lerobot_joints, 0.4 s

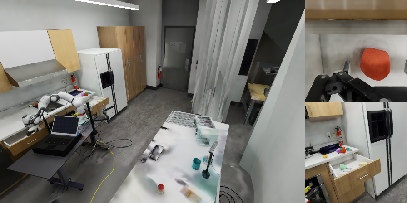R joints 120 52 19 -89 -22 137 72, 481 498 74, 0 -1 -100, 22 97 -1, 87. Camera -1600 1720 1543, 19 -86 -48, -98 -21 0
{"j1.pos": 119.8, "j2.pos": 52.1, "j3.pos": 18.9, "j4.pos": -89.2, "j5.pos": -22.3, "j6.pos": 136.9, "j7.pos": 72.0, "grip.pos": 99}

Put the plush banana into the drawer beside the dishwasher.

{"j1.pos": 116.3, "j2.pos": 38.7, "j3.pos": 23.1, "j4.pos": -93.3, "j5.pos": -17.8, "j6.pos": 127.5, "j7.pos": 69.5, "grip.pos": 99}
